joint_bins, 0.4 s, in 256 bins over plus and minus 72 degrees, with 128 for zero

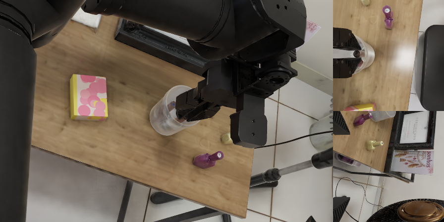R joints 69 -8 -48 -160 -34 35 26, 266 -338 160, 79 21 -58, 26 -96 0, 108. L joints -90 14 -102 -86 -5 -11 -78, 398 -46 102, 2 -2 -100, -9 100 -2, 14. Camera 79 241 715, 42 -34 -84, 16 -89 43

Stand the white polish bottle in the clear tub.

128 128 128 128 128 128 128 255 130 128 130 128 126 128 127 0
